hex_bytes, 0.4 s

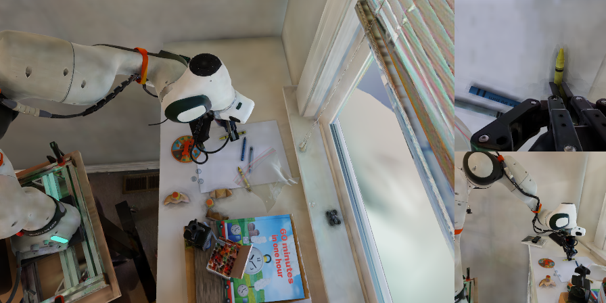R 25 835 491, 20 98 6, -29 0 96, 7. Camera 850, 1 89 46, 100 -1 0

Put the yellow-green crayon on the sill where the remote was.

7F57FC7CF800800800FF1
